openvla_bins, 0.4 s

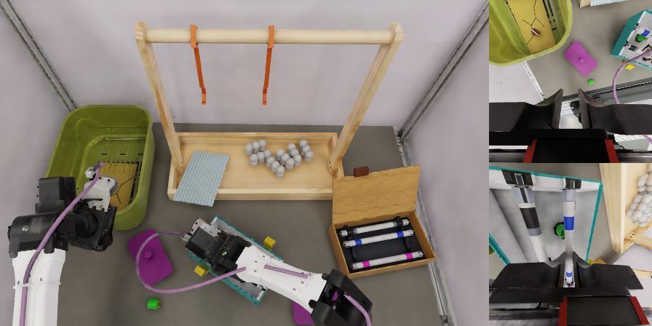R -14 243 969, 1 0 100, 51 -86 0, 15. L -336 175 820, 10 11 99, 97 23 -12, 34. Camera 1050, 1 -50 -86

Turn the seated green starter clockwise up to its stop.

126 133 128 137 135 121 0 128 128 128 128 128 128 99
